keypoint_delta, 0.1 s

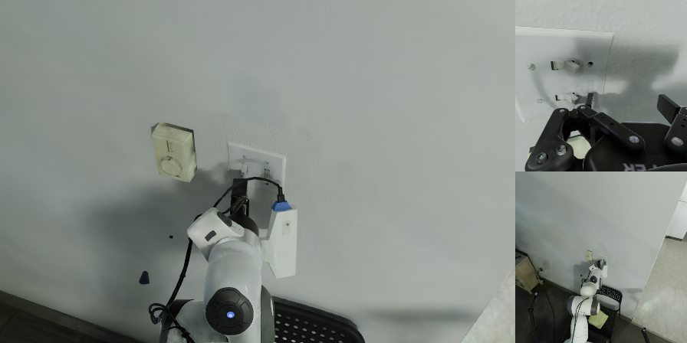R -20 819 667, 4 40 91, -1 92 -40, 89. Camera 1226, 1 74 68, 100 -1 0

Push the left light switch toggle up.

R500499501500504499502503496
